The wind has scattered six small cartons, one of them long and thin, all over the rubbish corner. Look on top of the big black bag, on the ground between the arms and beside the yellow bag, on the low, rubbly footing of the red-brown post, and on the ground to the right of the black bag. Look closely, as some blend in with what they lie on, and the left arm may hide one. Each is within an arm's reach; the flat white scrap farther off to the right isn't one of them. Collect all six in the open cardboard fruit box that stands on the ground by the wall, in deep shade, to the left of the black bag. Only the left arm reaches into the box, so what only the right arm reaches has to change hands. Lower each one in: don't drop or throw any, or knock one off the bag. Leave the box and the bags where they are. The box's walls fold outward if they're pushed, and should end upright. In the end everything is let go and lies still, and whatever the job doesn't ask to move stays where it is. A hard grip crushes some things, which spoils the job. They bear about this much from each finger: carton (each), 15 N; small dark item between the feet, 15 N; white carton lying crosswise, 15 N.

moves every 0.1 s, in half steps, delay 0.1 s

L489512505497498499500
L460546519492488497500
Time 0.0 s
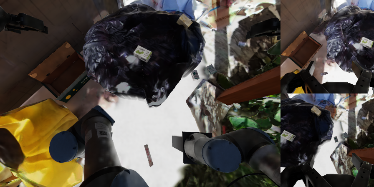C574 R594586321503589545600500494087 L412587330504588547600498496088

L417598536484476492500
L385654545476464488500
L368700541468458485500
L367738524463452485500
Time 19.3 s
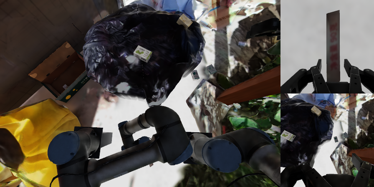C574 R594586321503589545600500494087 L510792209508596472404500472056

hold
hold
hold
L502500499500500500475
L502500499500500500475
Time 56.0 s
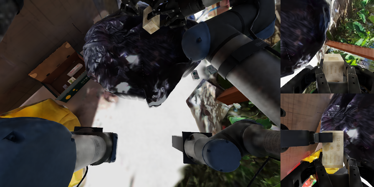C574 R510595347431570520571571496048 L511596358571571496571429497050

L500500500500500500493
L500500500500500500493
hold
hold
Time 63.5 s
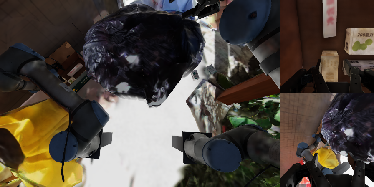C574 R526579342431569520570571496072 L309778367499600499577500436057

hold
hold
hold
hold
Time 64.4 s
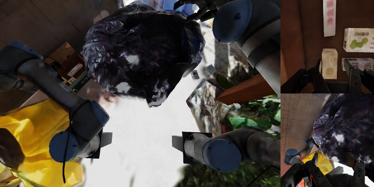C574 R543603357443578526579561493072 L309778367499600499577500436057

R664716569497510467500
R717762543492508460500
R694734531492508464500
R701730485486506467500
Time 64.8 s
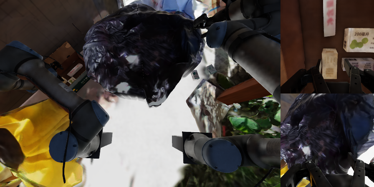C574 R580648367465590526591539486072 L309778367499600499577500436057

R720746440483504464500
R694718442483504468500
R665684413482500473500
R651670393479498476500
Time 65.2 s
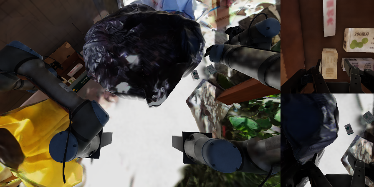C574 R608679358481596519596523482072 L309778367499600499577500436057

R632650400481498480500
R587602417484498487500
R552564442491498493500
R542556450491500495500
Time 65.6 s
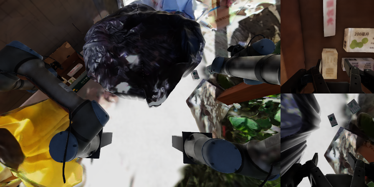C574 R631704339492599507598509482072 L309778367499600499577500436057

R508516488
R499506498
R499504498
R499504498
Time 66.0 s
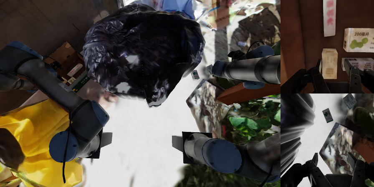C574 R632705339492599507598509481072 L309778367499600499577500436057

R499504498
R499504498
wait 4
R501508508502498499500
R503528533506494498500
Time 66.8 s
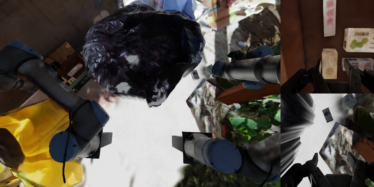C574 R632706339492599507598509481072 L309778367499600499577500436057

R507556569510488498500
R510590598514484498500
R509620611519480499500
R504646615522476495500
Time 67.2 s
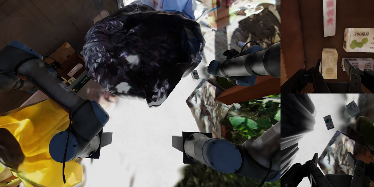C574 R633720354493599514599509491072 L309778367499600499577500436057

R498662607524474495500
R495674593524474495500
R492674570524474495500
R487664548521476494500
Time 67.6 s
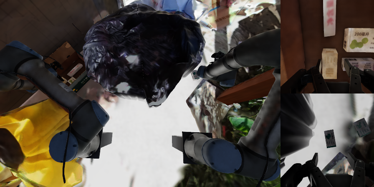C574 R633751372493596528600505508072 L309778367499600499577500436057

R485642528519480492500
R486612514515486494500
R491570504509490496500
R496530500504496498500
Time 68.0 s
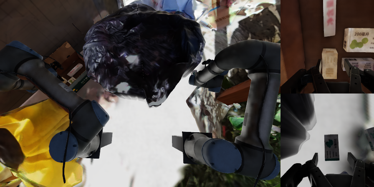C574 R631773375493593536598500519072 L309778367499600499577500436057

R498506501
hold
hold
hold
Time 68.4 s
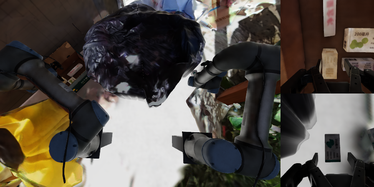C574 R631774375493593537598500519072 L309778367499600499577500436057

hold
R503534501
R507598501
R510624498
R507582495
R503524497
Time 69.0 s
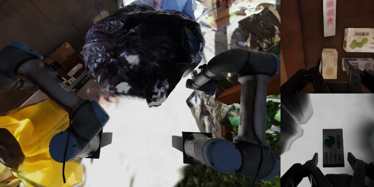C574 R632790375493593536598500519072 L309778367499600499577500436057

hold
hold
hold
R500500500500498500479
R500500500500498500479
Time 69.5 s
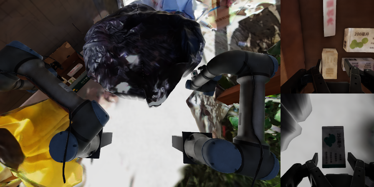C574 R632790375493593537598500519070 L309778367499600499577500436057

R500500500500500500481
hold
hold
hold
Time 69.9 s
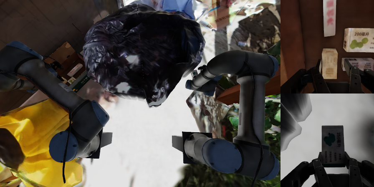C574 R632791375493593536598500519051 L309778367499600499577500436057

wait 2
L516456491500496494500
L532410483498494490500
L548378476495492489500
L553380476496492491500
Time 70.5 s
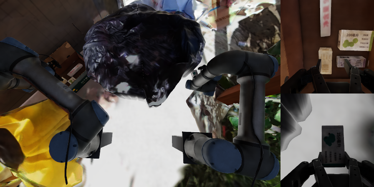C574 R632791375493593537598500519051 L313766365504600498579496438057

L563386479496492491500
L566388482496492491500
L571390484496492491500
L573392483496492491500
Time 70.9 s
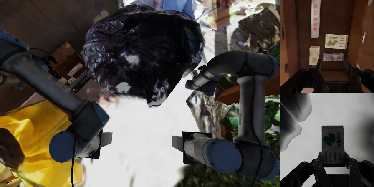C574 R632790375493593537598500519051 L327743360511599495582488443057

L578394485497492488500
L579396487495492489500
L583396487496492491500
L584396489496492491500
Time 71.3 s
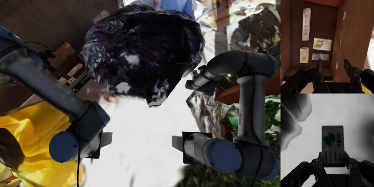C574 R632790375493593537598500519051 L339726358517598494583482448057

L587398490498492490500
L588400492495492489500
L589404491496492491507
L590404493496492491507
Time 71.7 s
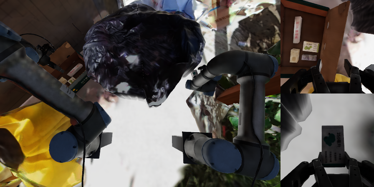C574 R632790375493593537598500519051 L354708356524597492585476452057

L592404493498492490506
L593404494495492489500
L593406494495492489500
L594408496495492489500
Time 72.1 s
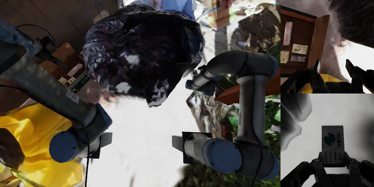C574 R632790375493593537598500519051 L373689355531595492585468458064

L595408495496492491500
L596408497496492491500
L598410497496492491500
L597410499495492489500
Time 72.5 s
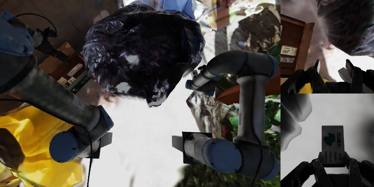C574 R632790375493593537598500519051 L388674354537593491585463463064

L599412498495492489500
L598410501496492491500
L598410501498490490500
L598410503498490490500
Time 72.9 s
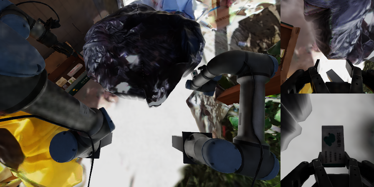C574 R632790375493593537598500519051 L406658354543590491584456469064

L598412503496492491500
L600412502496494491500
L600412502496492491500
L600414502497492488500
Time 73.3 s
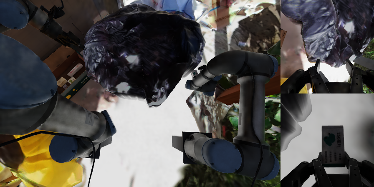C574 R632790375493593537598500519051 L424642355549587491583450474064

L601414504496492491500
L601414504496492491500
L602414506496492491500
L601416504497492488500
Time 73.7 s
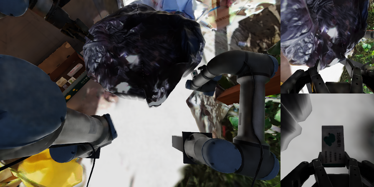C574 R632790375493593537598500519051 L444625355556583492580444481064

L602416506497492488500
L603416503496492491500
L604416505496492491500
L604416505496492491500
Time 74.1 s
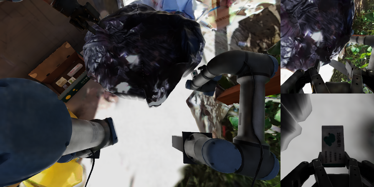C574 R632790375493593537598500519051 L460611356561579493578439486064

L604416505495492489500
L604416505495492489500
L604418505495492489500
L604418507496492491500
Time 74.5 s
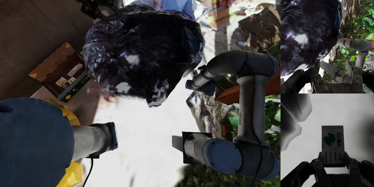C574 R632790375493593537598500519051 L481594358567574495574433492064

L604418507496492491500
L605420509496492491500
L567450505497494493500
L529480501
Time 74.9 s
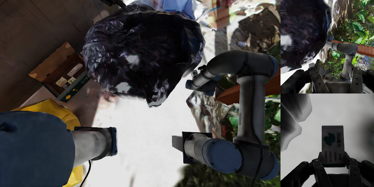C574 R632790375493593537598500519051 L497582359571571496570429497064

hold
hold
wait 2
R503454497
R503410492
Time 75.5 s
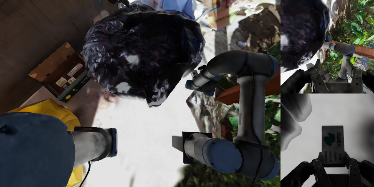C574 R632787374493593536598500519051 L497582359571570496570429497064

R505374487496508502500
R505374485492516501500
R505376476490520502500
R505376474489520500500
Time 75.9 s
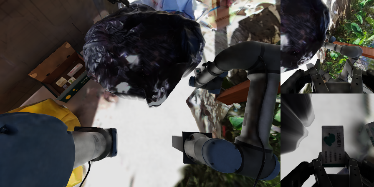C574 R632767371495594533599501512051 L497582359571570496570429497064

R504378468491520499500
R504378468489520500500
R500380463490518502500
R500380463490518502500
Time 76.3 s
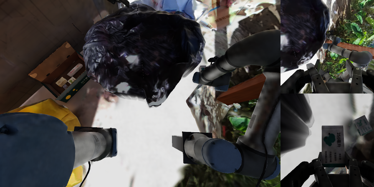C574 R633746365498596526600502499051 L497582359571570496570429497064

R497380462491520499500
R496380465491520499500
R494380464489520500500
R492380464490520502500
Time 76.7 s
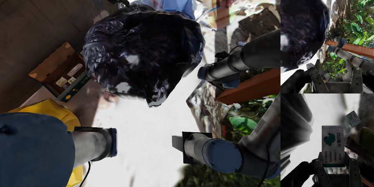C574 R632725357501598520599502487051 L497582359571570496570429497064

R486378467490520502500
R485378469492520501500
R480378473489518500500
R478378477489518500500
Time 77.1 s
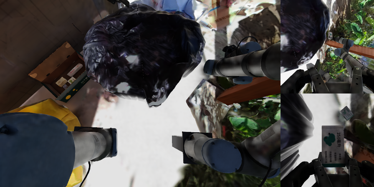C574 R629703351502599513597501474051 L497582359571570496570429497064

R470378484489518500500
R468378490491520499500
R479422496496514500500
R491464499
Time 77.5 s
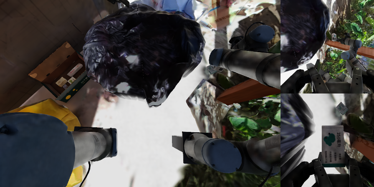C574 R624683349503600506593499463051 L497582359571570496570429497064

hold
hold
hold
R485488511503498503500
R437454541513498505500
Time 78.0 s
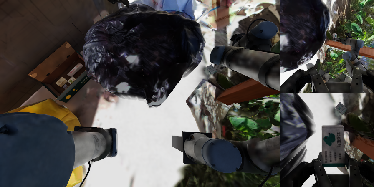C574 R623683349503600507593500463051 L497582359571570496570429497064

R366404579527496513500
R291352601540496523500
R233312592544492534500
R312368553530494525500
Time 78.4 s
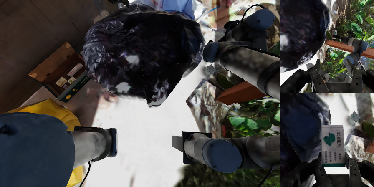C574 R591660364490596527593519468051 L497582359571570496570429497064

R293352527527490530500
R258324495527486541500
R285342491523488536500
R301344458518486538500
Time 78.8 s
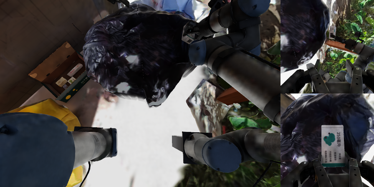C574 R549631365467585541588544480051 L497582359571570496570429497064

R301338430515482541500
R326354435513484538500
R367380429508486531500
R393396429505486528500
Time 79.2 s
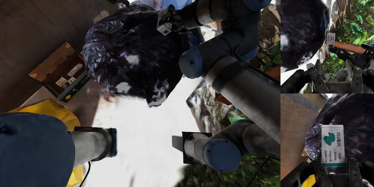C574 R523609356447574543578562490051 L497582359571570496570429497064

R394396425505484528500
R458452465501494513500
R490486491
R500496500
